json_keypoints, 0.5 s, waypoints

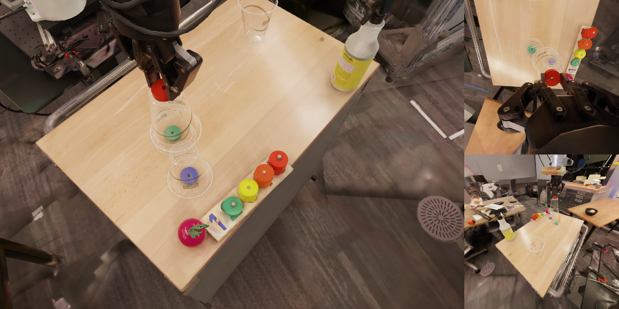R 626 -111 238, -2 -3 -100, 99 10 -2, 36. Camera 897 -267 601, -30 34 -89, 74 67 1
{"arm": {"points": [628.3, -107.3, 358.0, 598.2, -113.6, 238.6, 654.1, -107.8, 237.4]}}

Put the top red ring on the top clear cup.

{"arm": {"points": [625.2, -106.4, 353.9, 602.6, -108.5, 234.0, 647.2, -104.6, 233.9]}}
